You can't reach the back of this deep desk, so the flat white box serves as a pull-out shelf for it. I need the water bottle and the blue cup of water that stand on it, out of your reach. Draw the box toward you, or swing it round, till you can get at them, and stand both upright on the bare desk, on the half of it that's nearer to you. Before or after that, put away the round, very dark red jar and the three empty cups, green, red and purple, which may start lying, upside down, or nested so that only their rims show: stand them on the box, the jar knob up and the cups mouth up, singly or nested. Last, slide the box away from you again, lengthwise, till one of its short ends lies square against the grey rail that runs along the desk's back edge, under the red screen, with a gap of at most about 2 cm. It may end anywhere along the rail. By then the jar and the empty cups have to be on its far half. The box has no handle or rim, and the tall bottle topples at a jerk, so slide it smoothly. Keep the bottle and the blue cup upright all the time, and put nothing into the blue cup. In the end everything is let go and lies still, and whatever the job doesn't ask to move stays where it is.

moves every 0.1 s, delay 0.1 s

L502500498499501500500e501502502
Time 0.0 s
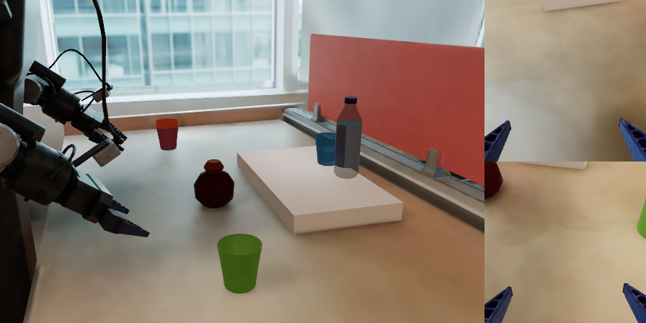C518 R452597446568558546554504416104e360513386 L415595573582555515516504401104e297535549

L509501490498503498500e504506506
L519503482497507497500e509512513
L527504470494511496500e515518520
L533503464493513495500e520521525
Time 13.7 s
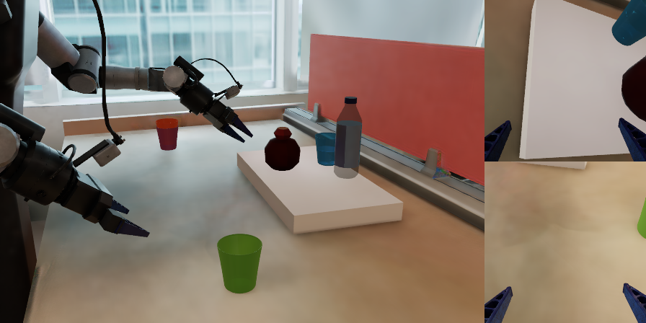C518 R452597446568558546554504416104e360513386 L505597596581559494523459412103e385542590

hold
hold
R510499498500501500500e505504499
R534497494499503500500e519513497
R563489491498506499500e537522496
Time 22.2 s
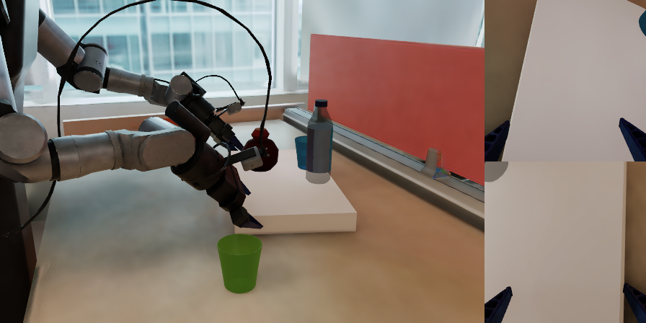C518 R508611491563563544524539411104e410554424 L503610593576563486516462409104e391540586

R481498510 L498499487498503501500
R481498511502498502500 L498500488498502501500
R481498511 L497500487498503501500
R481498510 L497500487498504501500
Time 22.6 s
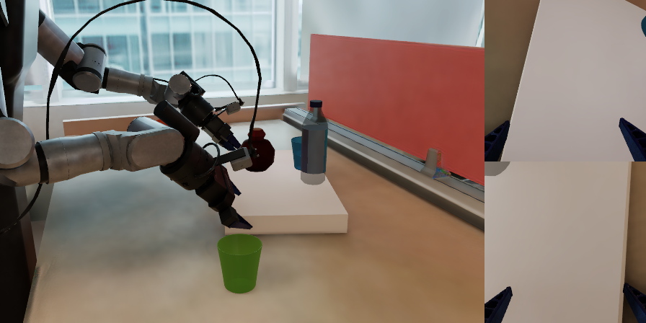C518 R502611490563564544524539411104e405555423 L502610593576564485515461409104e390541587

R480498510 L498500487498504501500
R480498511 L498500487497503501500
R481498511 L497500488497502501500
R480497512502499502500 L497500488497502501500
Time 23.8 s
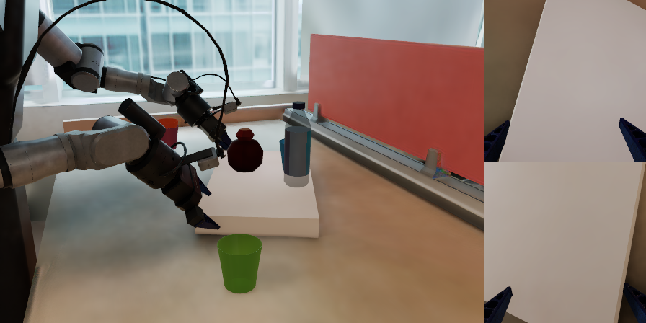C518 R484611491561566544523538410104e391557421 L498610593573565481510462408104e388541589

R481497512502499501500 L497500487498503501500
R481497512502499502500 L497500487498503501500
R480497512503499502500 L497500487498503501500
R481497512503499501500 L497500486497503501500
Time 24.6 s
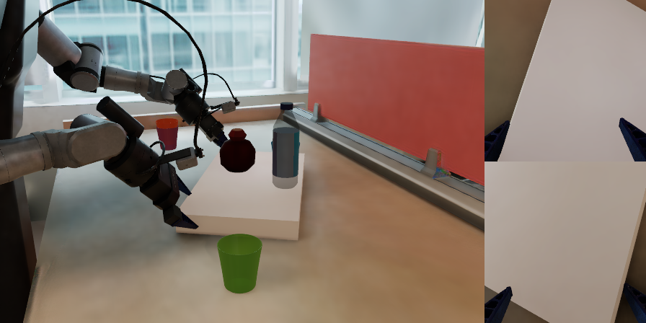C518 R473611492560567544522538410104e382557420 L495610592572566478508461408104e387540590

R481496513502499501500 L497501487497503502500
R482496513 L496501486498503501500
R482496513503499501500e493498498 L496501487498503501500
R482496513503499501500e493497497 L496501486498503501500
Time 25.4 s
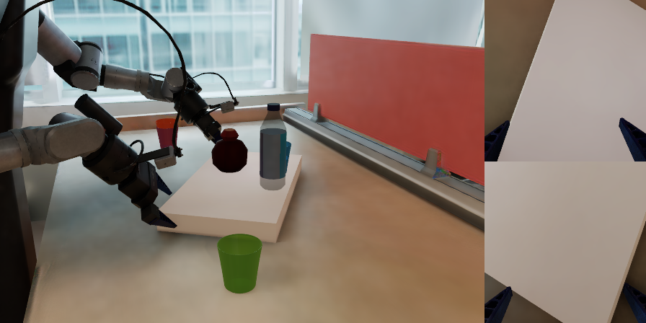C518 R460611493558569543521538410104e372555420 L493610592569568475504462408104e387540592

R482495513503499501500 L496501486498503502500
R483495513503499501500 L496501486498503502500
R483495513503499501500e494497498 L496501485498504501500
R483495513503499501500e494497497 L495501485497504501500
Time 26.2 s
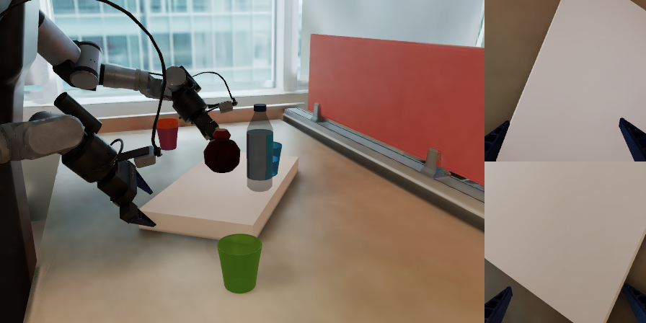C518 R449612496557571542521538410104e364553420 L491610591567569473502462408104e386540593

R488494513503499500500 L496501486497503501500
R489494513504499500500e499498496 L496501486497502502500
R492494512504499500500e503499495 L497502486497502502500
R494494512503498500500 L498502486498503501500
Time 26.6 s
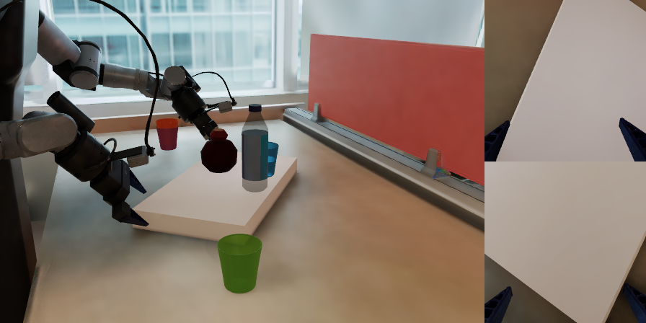C518 R445612496556571542520538410104e362552420 L490610591566570472501461408104e385539593

R496494509503499500500 L499502488498502501500
R496494506503499500500 L500502491497502501500
R494494501503499500500 L502501495497502501500
R494494495 L504501501
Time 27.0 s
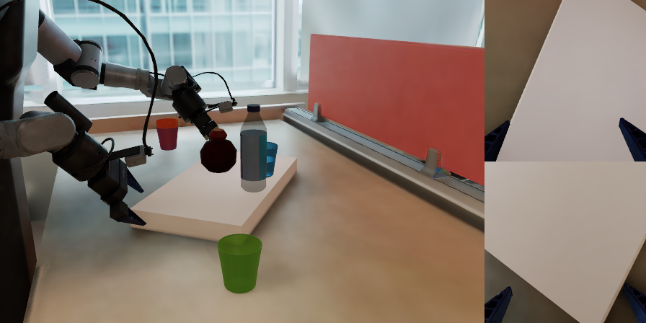C518 R444612497556571543521539410104e362551418 L490610591565570470500461408104e386539593

R497497496 L503501500
R498497494 L503497504
R497493493 L503494505
R497489493 L503489505
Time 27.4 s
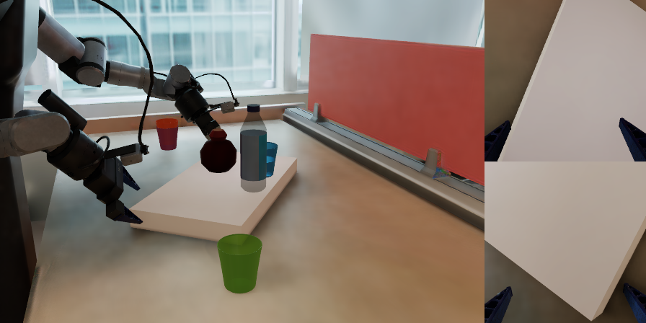C518 R442609495555570545522541411104e361549415 L491610592564570468499459409104e390536592

R498487495 L502487505
R499486495 L502485504
R499486495 L502485503
R498486495 L502486503
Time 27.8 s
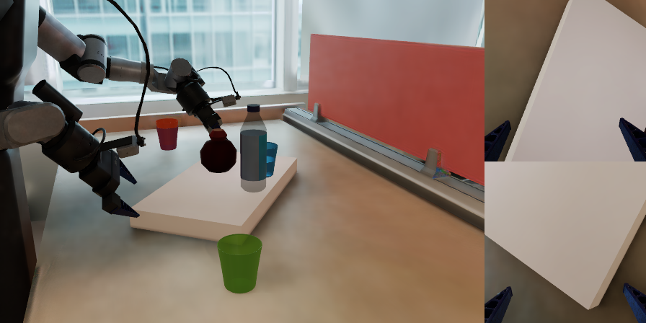C518 R441604493555570545522541411104e360547413 L492604594565570468499459409104e390535594

R498486496 L501487503
R499490497 L501489502
R500493498 L501492501
R499497498 L501496499
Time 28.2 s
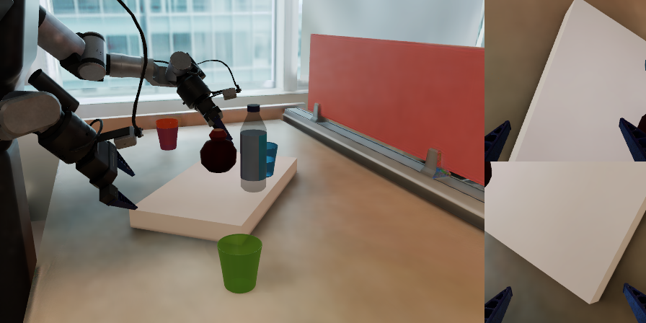C518 R440599492555570545522541411104e360546411 L492600596565569468499459409104e390533595

R499499498
hold
hold
hold
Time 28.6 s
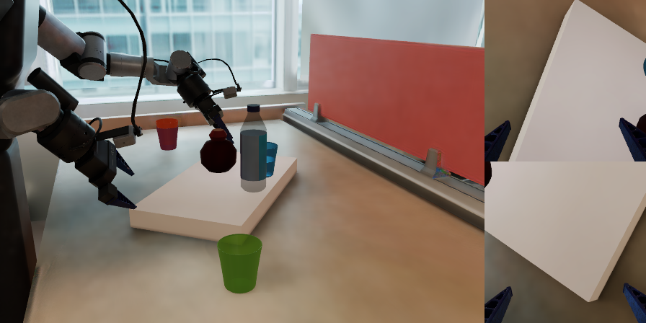C518 R440599492555570545521541411104e360546411 L493599596565569468499459409104e390533596

hold
R505499501500500498500e502502502
R517498505498498495500e511508504
R533496510496497490500e524516509
R548491515495496486500e535520512
R556485521494494484500e544521516
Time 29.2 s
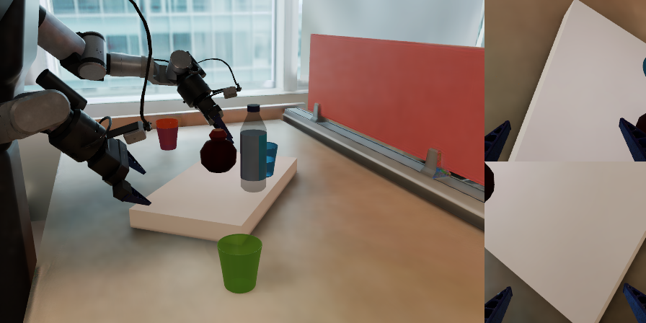C518 R450597494561565544528535410104e367550414 L493599595565570468499459409104e390533596

R563478524493494481500e550520520
R565471526493495480500e552516522
R562465528493495481500e552511524
R556462527494496482500e549506524
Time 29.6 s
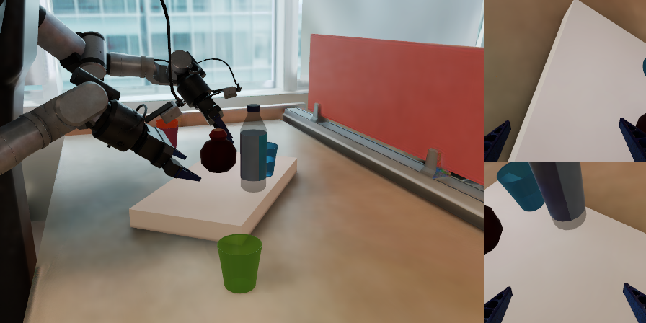C518 R476587504574552544542516411104e386557421 L493599595564570468499459409104e390533596

R548463524495498484500e542502522
R535470519496498488500e532500518
R520481512497499493500e519499511
R508492504499500497500e508500505
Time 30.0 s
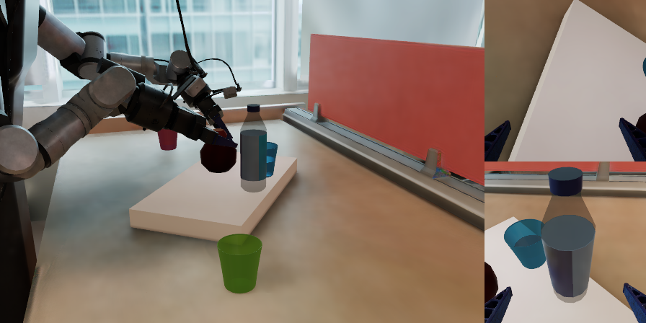C518 R493574513581539543547502412104e401558429 L493599595564570468499459409104e390533596

R501499502
hold
hold
hold
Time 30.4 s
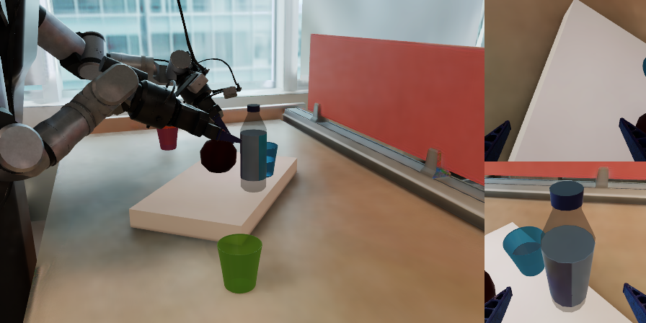C518 R494572513582537543547500412104e403558430 L493599595564570468499459409104e390533596

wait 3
R502501501500500500494
R504501502500500500494
R508502504
R511503505
R512504504
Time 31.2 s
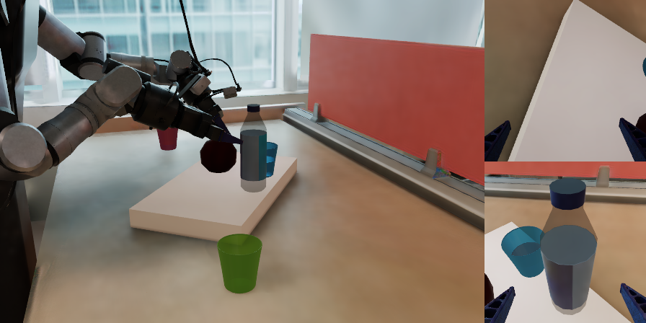C518 R496574514582538543547500412099e404558431 L493599595564570468499459409104e390533596

R512503505
R511503506
R511503506
R511503505e513496503
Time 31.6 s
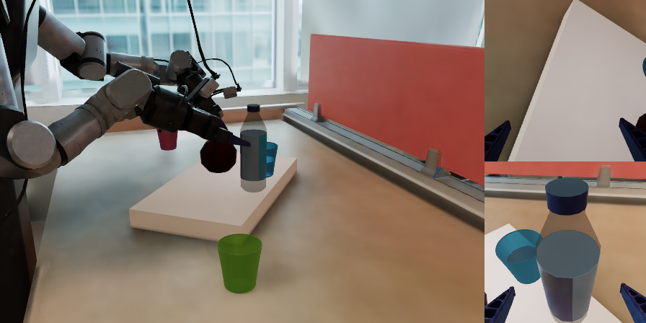C518 R500576516582538543547500412099e407558433 L493599595564570468499459409104e390533596

R511503505e514496503
R511504506
R511504506
R507501504
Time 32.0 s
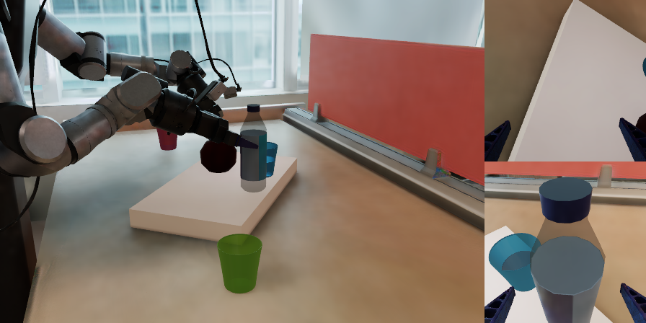C518 R505578519582538543547500412099e411557435 L493599595564570468499459409104e390533596

R506501503
R508502504
R508501504
R506500503
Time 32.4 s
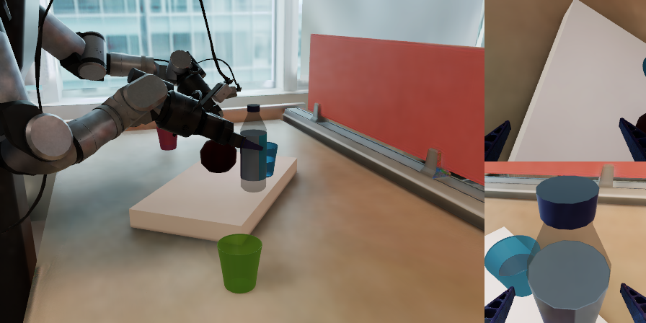C518 R507579520582538543547500412099e413556436 L493599595564570468499459409104e390533596

R505501503e509496500
R504500502500500500460e508496499
R502499501499500499460
R500499500499500500464
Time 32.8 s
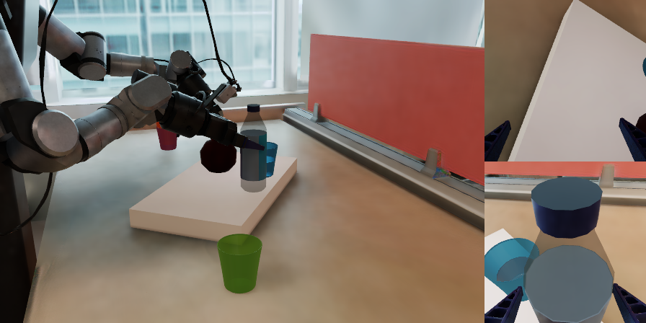C518 R509580521582538543546501411075e415555437 L493599595564570468499459409104e390533596

R500499500500500500482
R500500500500500500485
R500500500500500500485
R500500500500500500485
R500498500
R500496500
R500491500
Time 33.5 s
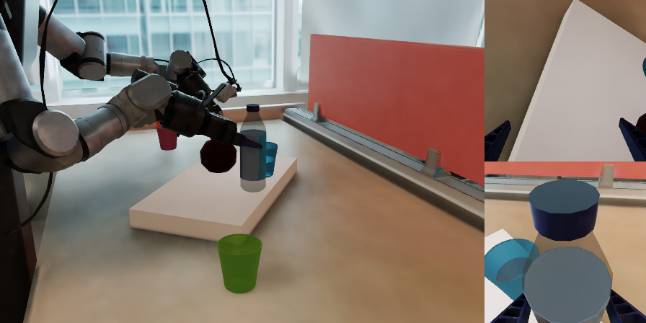C518 R509579521582538543546500411064e415555437 L493599595564570468499459409104e390533596

R501486500
R502482501
R502482502
R502485502
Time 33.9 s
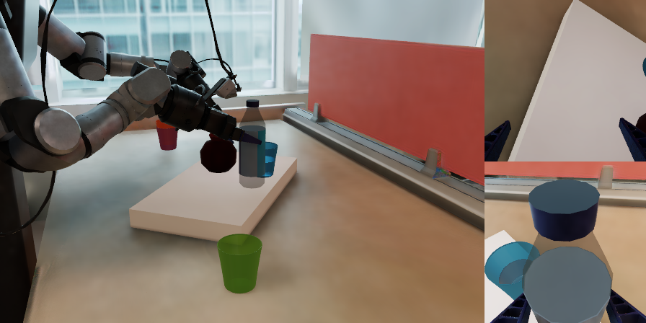C518 R509577520582539543546500411064e416555437 L493599595564570468499459409104e390533596

R502488501
R502492500
R502494501
R502494501
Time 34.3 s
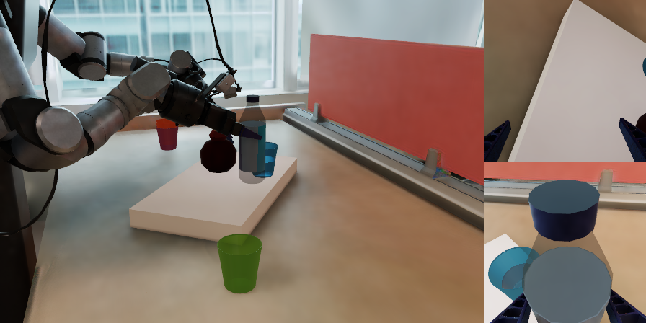C518 R509574521582539543546500411064e417554437 L493599595564570468499459409104e390533596

R501495501
R501497500
R501498500
hold
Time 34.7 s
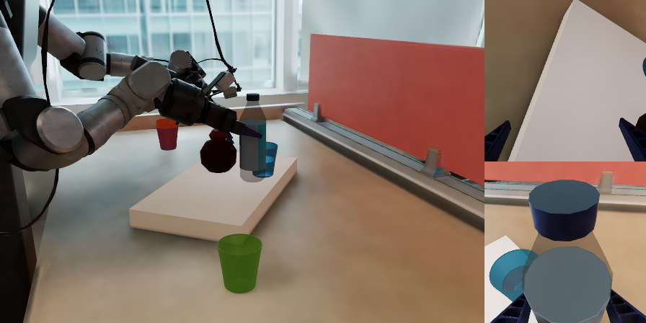C518 R509573521582538543546500411064e417554437 L493599595564570468499459409104e390533596

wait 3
R506500491500502500490e500500498
R521503466500510500490e498500496
R538509431500521501490e495501493
R546515396500530503490e492502490
R544518369501536503490e490502487
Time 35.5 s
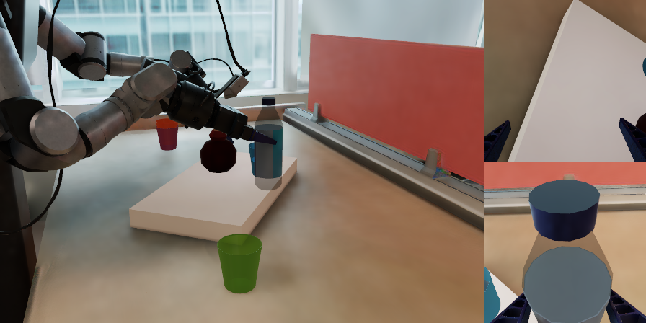C518 R518573507588537531533501406064e417554435 L493599595564570468499459409104e390533596

R533519349500539502490e489502485
R515520338499541502490e487501484
R496518339499541501490e487501484
R479515352499537500490e487501485
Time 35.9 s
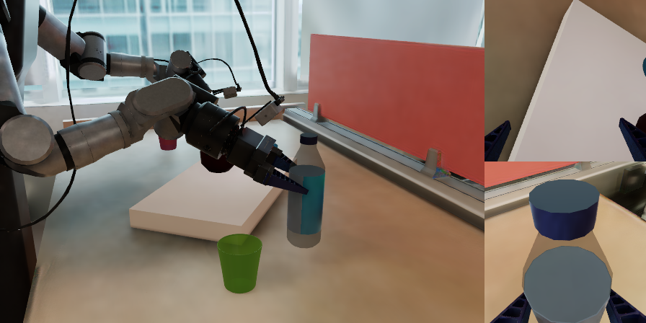C518 R532579447590539480478502403064e413555430 L493599595564570468499459409104e390533596

R470512375498531500490e488500487
R469509405498524501490e491500490
R478506445499514501490e494500494
R490503478500506500490e497500497
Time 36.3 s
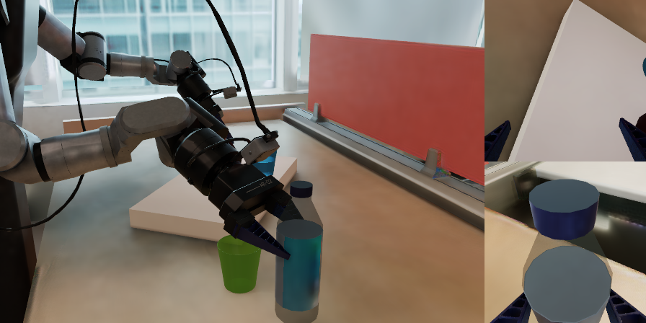C518 R521583393571538440435500424064e408555425 L493599595564570468499459409104e390533596

R496502495
R498502498
R498502498
R498502498
R498501498
R499501499
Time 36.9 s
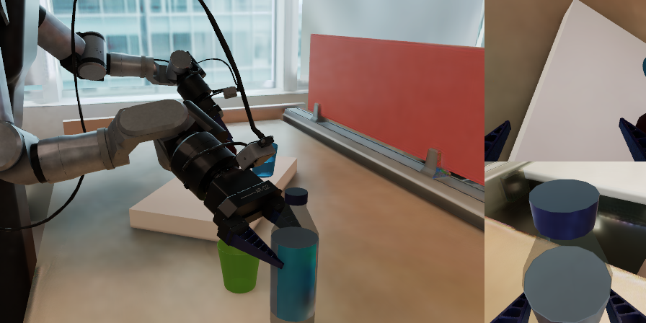C518 R520584390569538438433501426064e408555424 L493599595564570468499459409104e390533596

hold
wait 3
R500502499
R500504499
R500508500
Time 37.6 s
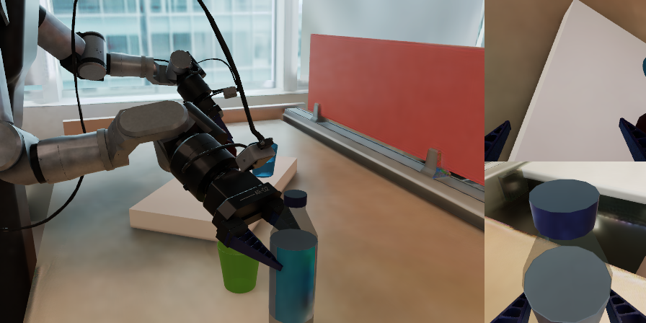C518 R519584389568538438433500426064e407555424 L493599595564570468499459409104e390533596

R500511501
R500512502
R500511501
R500509501
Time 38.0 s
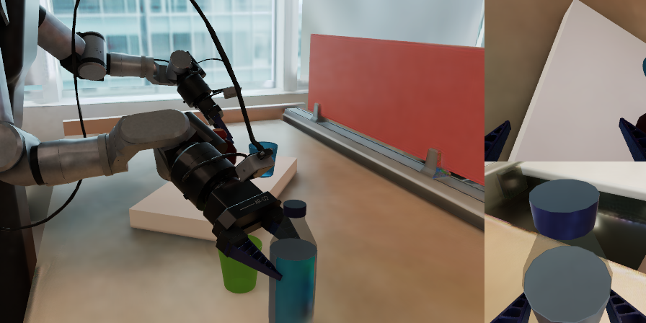C518 R519588389568538438433500426064e407555425 L493599595564570468499459409104e390533596

R501508502
R501506502
R501503502
R500503502
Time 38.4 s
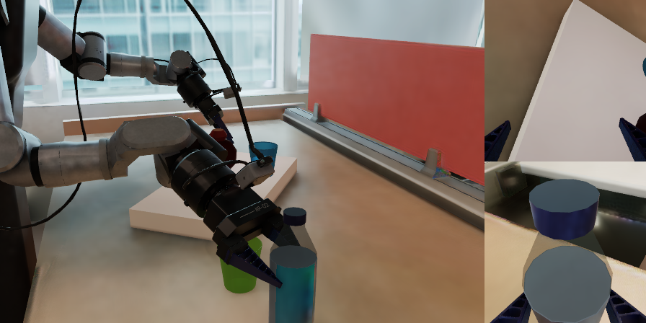C518 R519590389569537437433500426064e407555425 L493599595564570468499459409104e390533596

R500502502
R500502502500500501535
R500503502500500501535
R500503502501500501525
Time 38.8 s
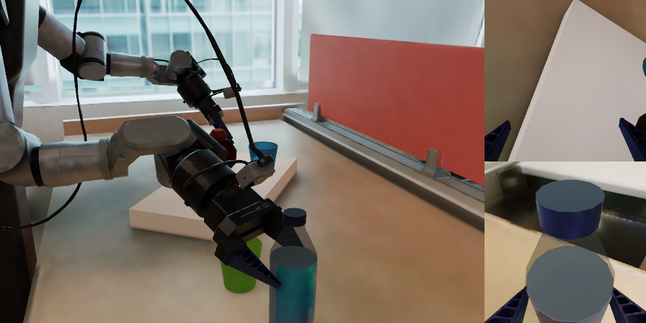C518 R520590389569537437433500426082e407555425 L493599595564570468499459409104e390533596

R499503501501500500507
hold
hold
hold
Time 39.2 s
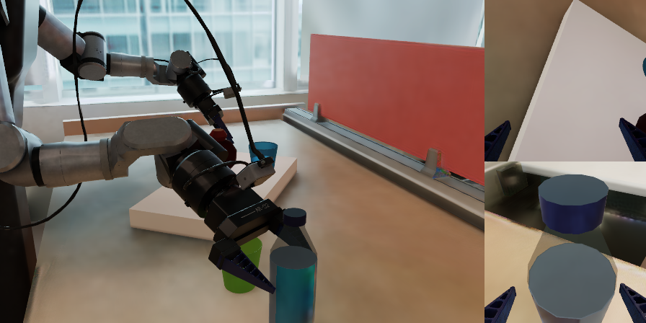C518 R520591389569538438433500426097e407555426 L493599595564570468499459409104e390533596

R498499501
R496499503
R494497506
R492496507
R491495508
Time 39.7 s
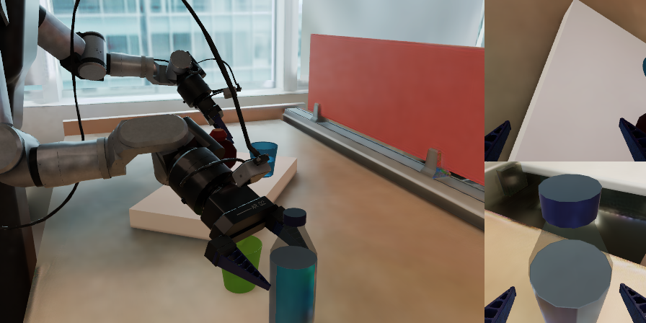C518 R518590391568538438432501426097e406556426 L493599595564570468499459409104e390533596

R491496508
R495497505
R495497505
R493496506
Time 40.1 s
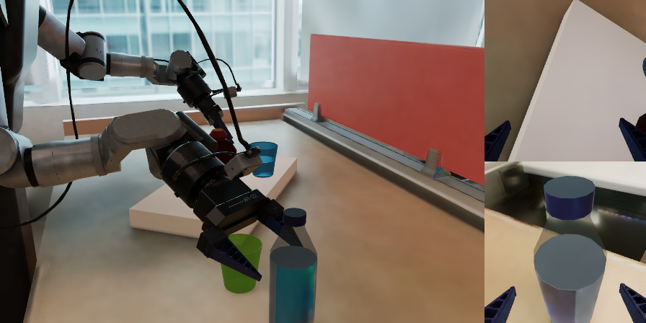C518 R515588393569538438433501426097e403557426 L493599595564570468499459409104e390533596

R495497505e497499495
R496495504e498498493
R495492505
R494490506500499500506
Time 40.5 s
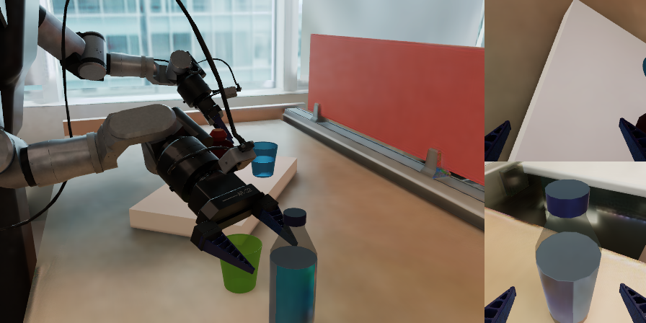C518 R513586395568538438432500426097e402557425 L493599595564570468499459409104e390533596

R494489505500499500506
R495489505
R495490506
R496493505
